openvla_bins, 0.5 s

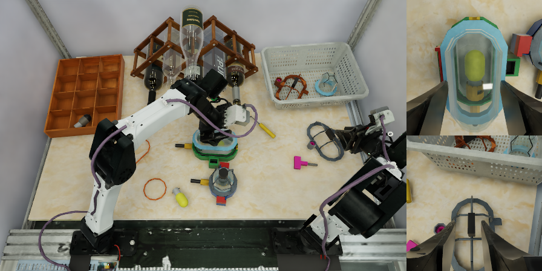R 444 -18 942, -35 -68 64, 93 -28 22, 30. L 44 -3 973, 52 45 73, -7 87 -49, 63. Camera 957, -4 -48 -87

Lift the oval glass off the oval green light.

118 132 126 126 127 119 86 118 130 125 129 126 125 64
